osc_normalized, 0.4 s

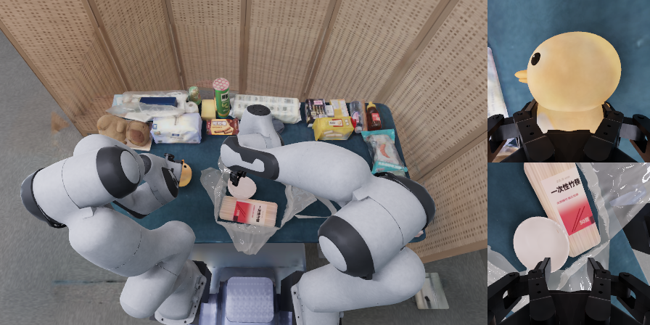R 352 70 181, -25 14 -96, -84 46 28, 46. L 406 365 56, 37 -2 -93, -93 6 -37, 68. Camera -83 35 1160, 46 2 -89, 9 -100 2

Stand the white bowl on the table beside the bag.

[-0.089, 0.068, -0.368, -0.072, -0.132, 0.023, -0.08, -0.050, 0.003, 0.134, -0.001, -0.001, 0.000, -1.00]
